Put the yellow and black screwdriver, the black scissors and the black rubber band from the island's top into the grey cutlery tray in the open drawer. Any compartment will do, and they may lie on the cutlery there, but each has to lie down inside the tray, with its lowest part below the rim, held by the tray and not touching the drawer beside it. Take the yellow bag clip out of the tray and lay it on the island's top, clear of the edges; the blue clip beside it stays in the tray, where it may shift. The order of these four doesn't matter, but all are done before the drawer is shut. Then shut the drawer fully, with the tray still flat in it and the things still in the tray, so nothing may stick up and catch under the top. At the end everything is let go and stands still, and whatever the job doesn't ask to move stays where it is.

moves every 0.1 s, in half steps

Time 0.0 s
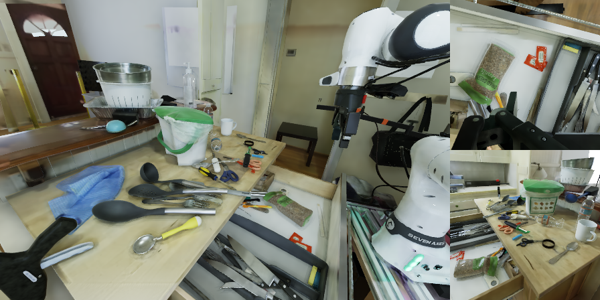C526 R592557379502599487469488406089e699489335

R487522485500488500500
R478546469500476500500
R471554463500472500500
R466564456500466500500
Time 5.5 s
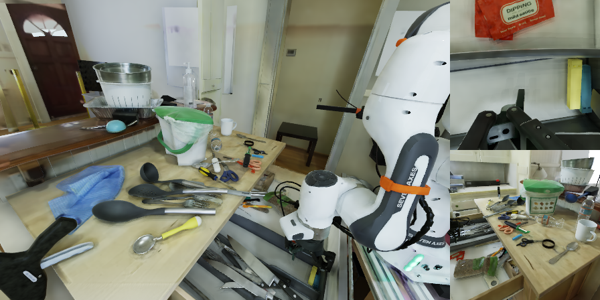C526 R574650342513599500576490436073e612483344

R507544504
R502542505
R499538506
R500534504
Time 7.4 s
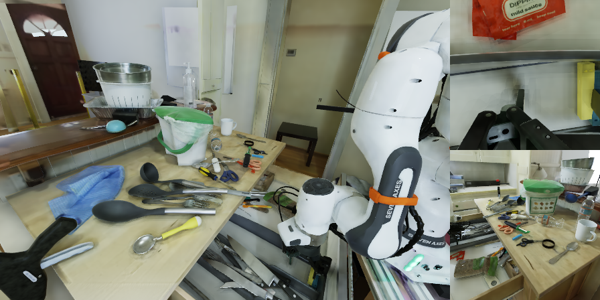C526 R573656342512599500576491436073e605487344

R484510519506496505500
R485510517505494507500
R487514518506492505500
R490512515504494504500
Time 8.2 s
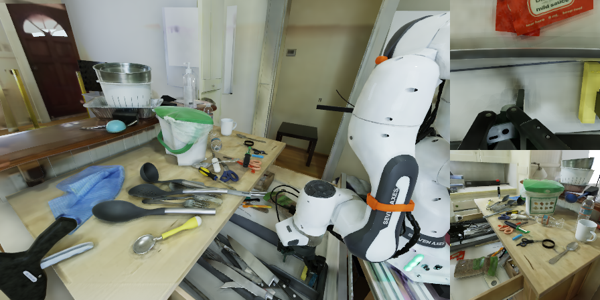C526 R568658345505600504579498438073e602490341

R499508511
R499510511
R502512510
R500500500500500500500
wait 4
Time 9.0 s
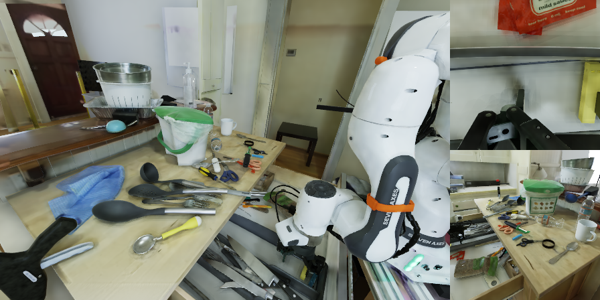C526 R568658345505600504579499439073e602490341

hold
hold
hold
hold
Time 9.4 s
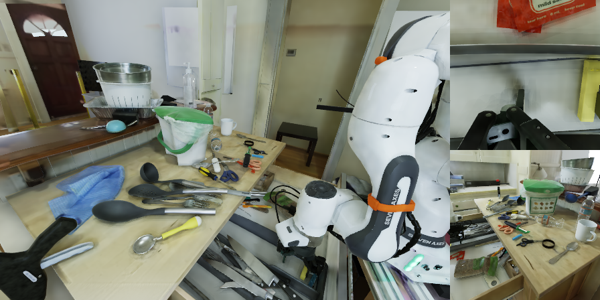C526 R568658344505600504579499439073e602490341

R500500504
R500500504
R500500504
R504494504502504501500
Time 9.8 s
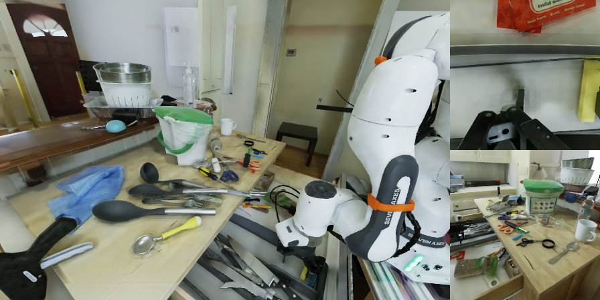C526 R568658345505600504579499439073e602490341

R509492504506506501500
R511490501506504501491
R513492493504502500491
R513494488502500501486
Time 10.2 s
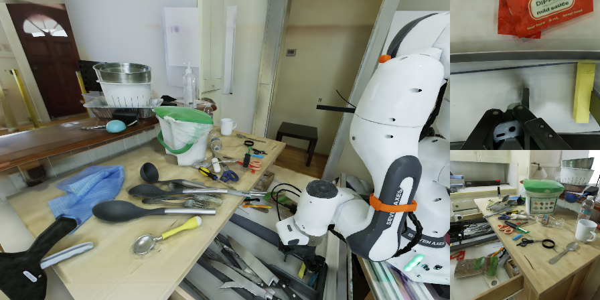C526 R568657346504600505578500437064e602489340

R513494491502500501492e511494487
R514492489502500501482
R513492491502500501488
R513492493502500501474e514492489
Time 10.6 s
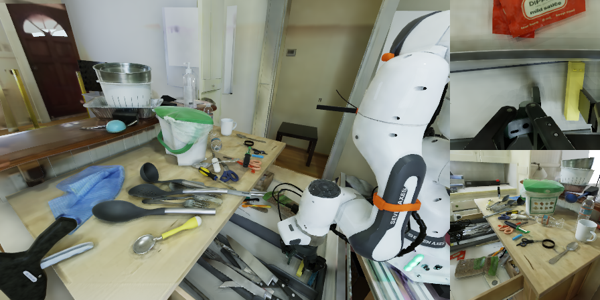C526 R569656345504600505577500437043e604489340

R514490494503500499482e517490488
R515490492503500499466
R512492495501500498476
R508494497500500500486
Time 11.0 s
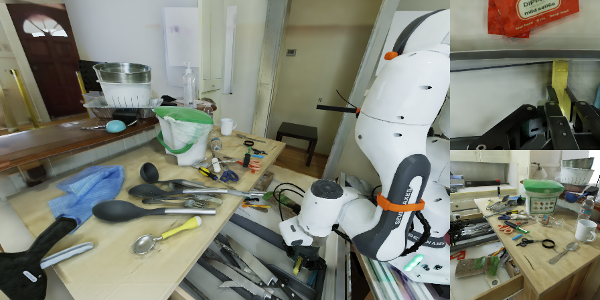C526 R569656344504600506577501437012e604488339

R507494499e510494494
R507494499
R507494499
R507494495
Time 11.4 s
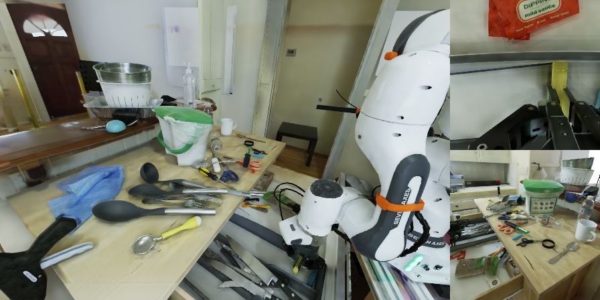C526 R569656345504600506577501436011e604488339

R507494495
R507494495
R507494495
R506494496
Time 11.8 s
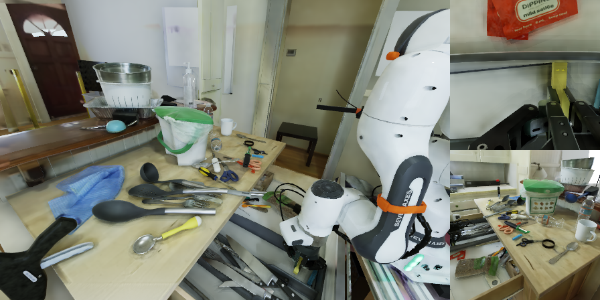C526 R570656345504600506577501437011e604488338

R505514498500500500489
R503516499500500500489
R502520501500500500489
R498522504
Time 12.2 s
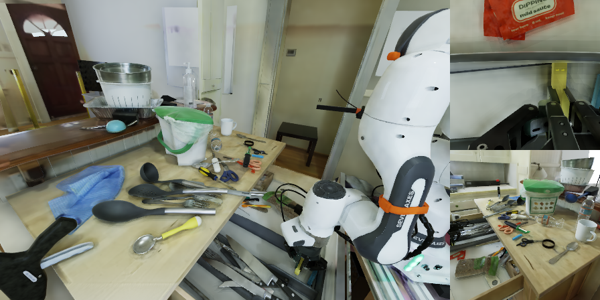C526 R571656344504600506577501437011e605488338

R496510498
R494496495
R487460494
R483426494
R479404498
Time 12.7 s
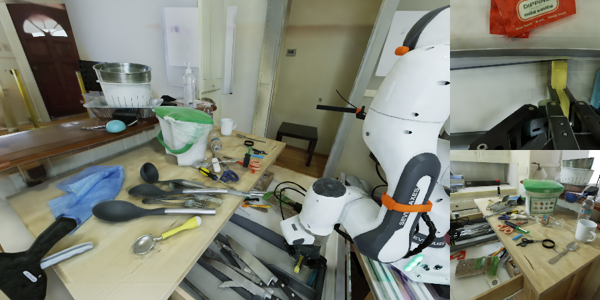C526 R569652344504600507578501437011e609485337

R476394499
R487420498
R498454499
R505484503
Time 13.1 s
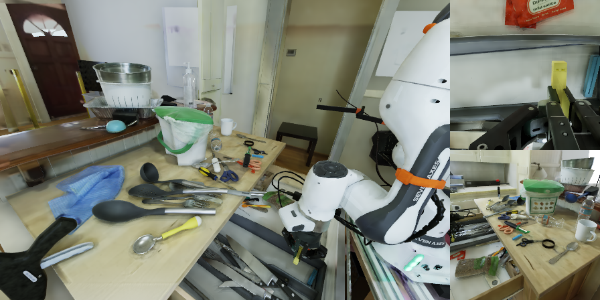C526 R566641344503600505578501438011e621479341

R504502504
R500500500500500500490
R500500500
hold
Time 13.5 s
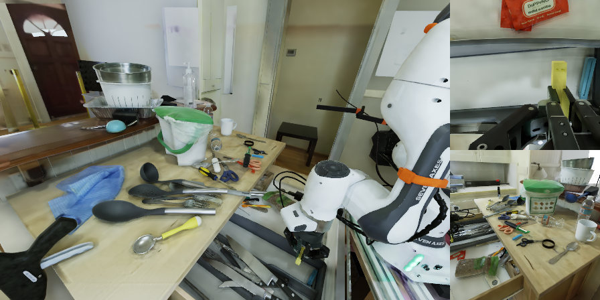C526 R568641344504600505578500438011e621478341

R496498500
R493498501
R490496502
R490496502
R490496502
R490496502
R492498503
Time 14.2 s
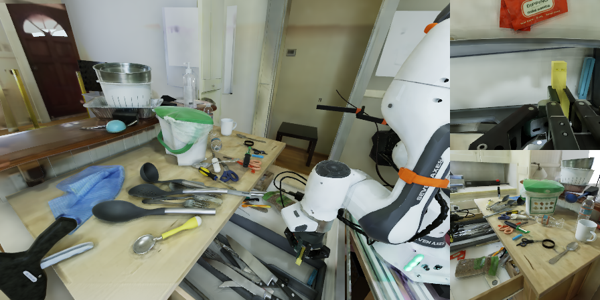C526 R568641343503600505578500438011e622478341

R494498504
R496500503
R496500503
hold
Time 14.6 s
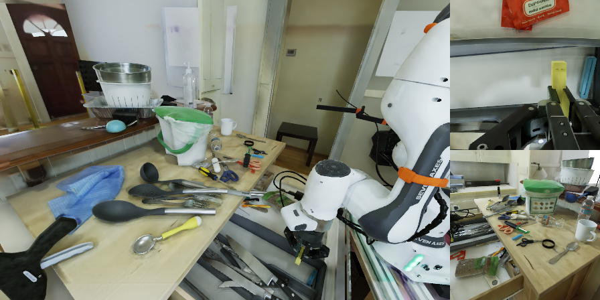C526 R568641344503600505578501438011e622478341

hold
hold
hold
hold
